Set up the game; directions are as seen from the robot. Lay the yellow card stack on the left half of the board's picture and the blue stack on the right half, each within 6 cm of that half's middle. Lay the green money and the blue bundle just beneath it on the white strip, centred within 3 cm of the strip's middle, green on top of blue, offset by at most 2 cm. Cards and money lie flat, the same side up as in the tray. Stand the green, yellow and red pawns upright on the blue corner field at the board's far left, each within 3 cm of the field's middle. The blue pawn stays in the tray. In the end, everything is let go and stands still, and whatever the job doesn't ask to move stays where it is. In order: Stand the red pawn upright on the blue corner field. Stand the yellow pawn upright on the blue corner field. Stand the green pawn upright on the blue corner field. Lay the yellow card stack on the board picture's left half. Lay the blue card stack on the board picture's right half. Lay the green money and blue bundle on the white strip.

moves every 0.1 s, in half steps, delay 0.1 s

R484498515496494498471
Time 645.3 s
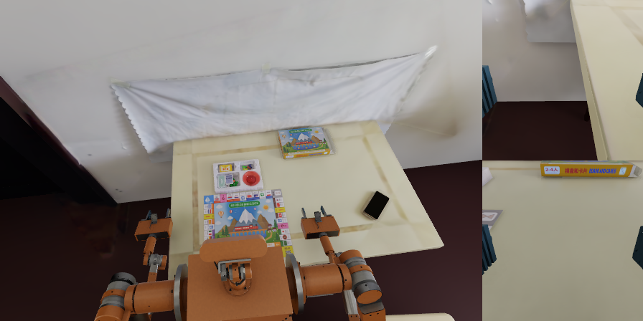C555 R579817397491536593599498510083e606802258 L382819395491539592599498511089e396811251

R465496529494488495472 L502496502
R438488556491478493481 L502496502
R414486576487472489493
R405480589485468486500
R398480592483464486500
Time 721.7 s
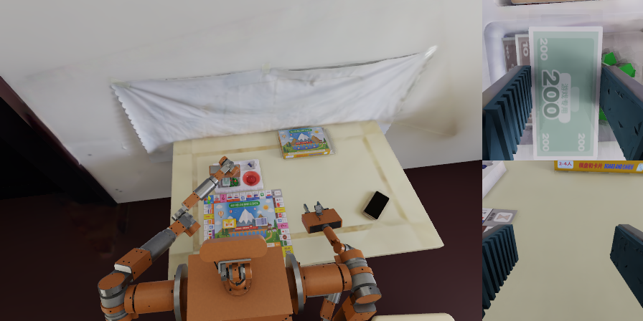C555 R577809399484547587598499519059e573809265 L468822446497596527600502505040e427764360

L533484411500536498500
L543498390500554498500
L542510382498560500500
L544510380498564500500e466562458
L540512383500564500500
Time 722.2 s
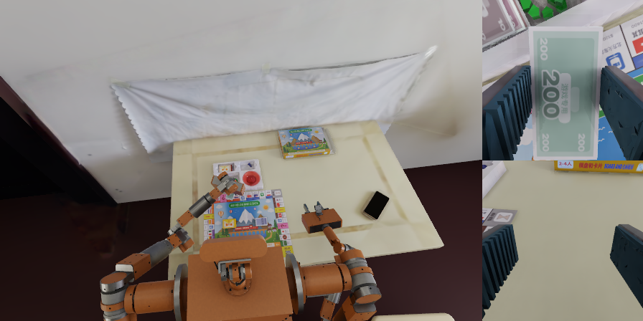C555 R577809399484547587598499519059e573809265 L478820417511596525590501457040e420781350

L540512383500562498500
L542510382498562500500
L542508380500564500500e509542451
L542508382500566498500e522544442
L548510376496566498500
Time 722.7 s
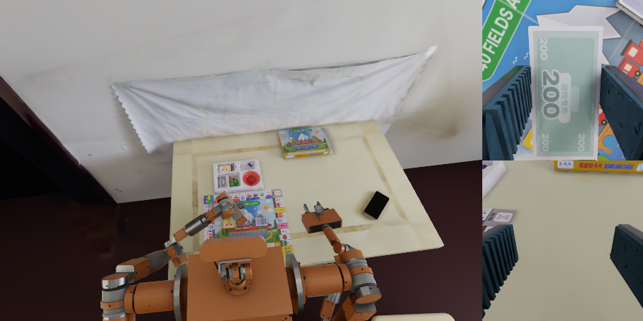C555 R577809399484547587598499519059e573809265 L488823385523596514549501413040e416793339

L544512384498558500500
L539516389500554500500e527532446
L531530409500536500500e535540427
L529542427498516498500
L519540450498506500500
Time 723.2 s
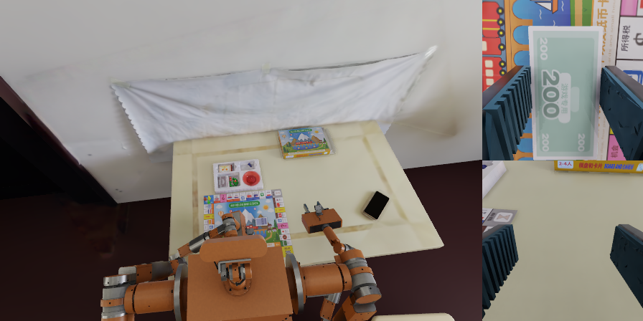C555 R577809399484547587598499519059e573809265 L499829358528596503510500401040e421801326

L509534471e522524442
L506522484e530522441
L505514490
L502504498
Le507502487
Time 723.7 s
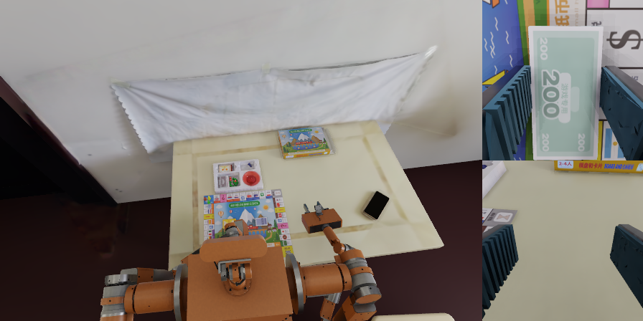C555 R577809399484547587598499519059e573809265 L500834354527596503510500400040e424805316

Le507502489
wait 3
L500502500
L500504500
L500504500e523506466
L498506500e530508457
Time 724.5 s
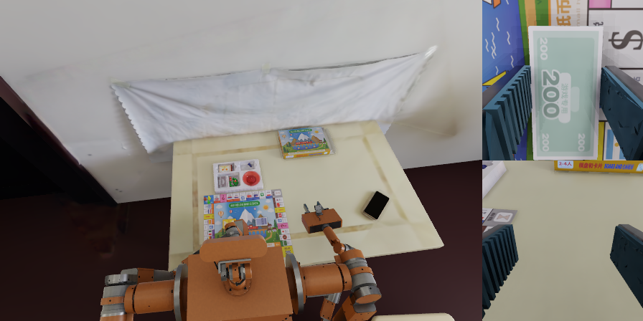C555 R577809399484547587598499519059e573809265 L499835355527596504510501400040e426805314

L502504498498500498516
L500502498500500500516
L500500500500500500509e516502483
Le516500483
hold
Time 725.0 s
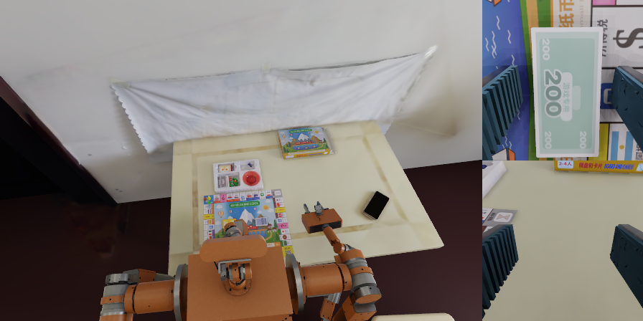C555 R577809399484547587598499519059e573809265 L500835355528596503510500400055e430806309

hold
hold
hold
L500490500
L500480500
L489462505500496498500
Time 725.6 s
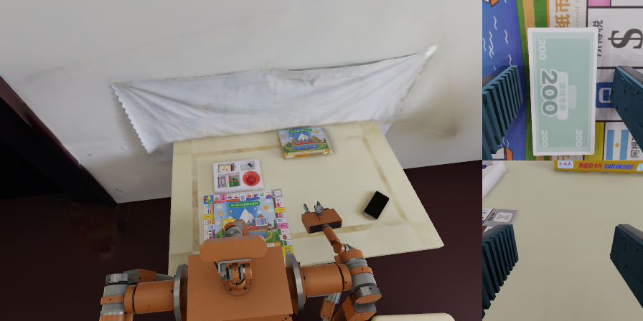C555 R577809399484547587598499519059e573809265 L500834354527596502509500400055e431806308

L477446510503492494500e523496488
L448446521505482488500e502506476
L421452526504474482500
L402454533504470480500
L396454538506466479500
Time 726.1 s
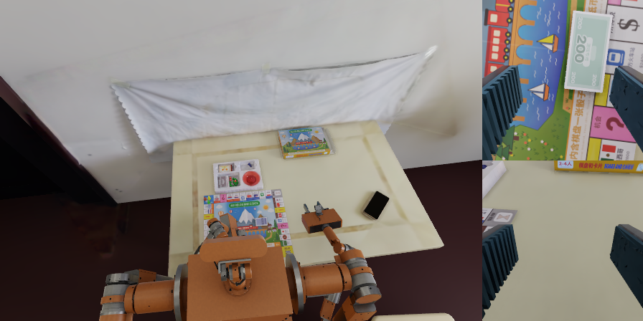C555 R577809399484547587598499519059e573809265 L481817362539591514531502405055e429807305

L396458536506466480500
L396458534506468480500
L427470527505476486500
L454484516503484492500
L479494506500494496500
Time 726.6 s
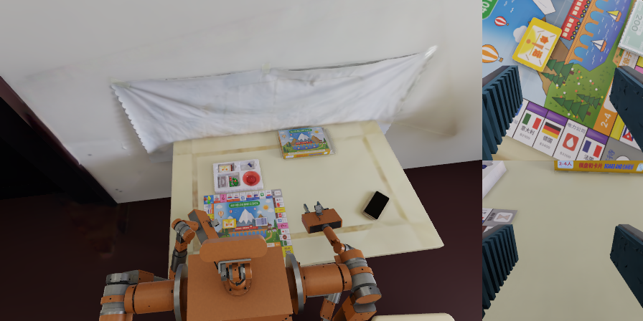C555 R577809399484547587598499519059e573809265 L461810368546584527551500414055e422810303

L496500502
hold
hold
hold
hold
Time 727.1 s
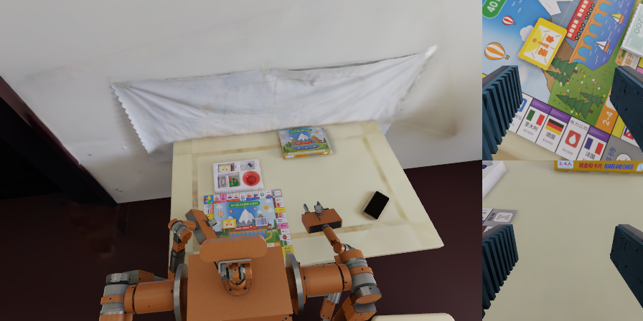C555 R577809399484547587598499519059e573809265 L461809368546584527551500414055e422810302

hold
hold
hold
hold
hold
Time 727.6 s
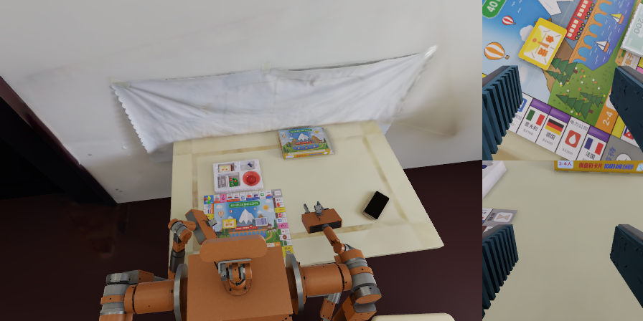C555 R577809399484547587598499519059e573809265 L461809368546584527551500414055e422810302

hold
hold
hold
hold
hold
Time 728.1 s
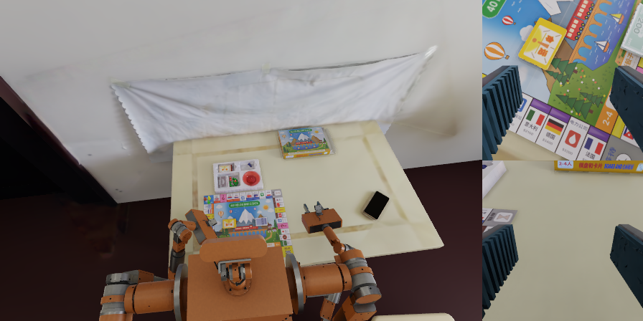C555 R577809399484547587598499519059e573809265 L461810368546584527551500414055e422810302

done
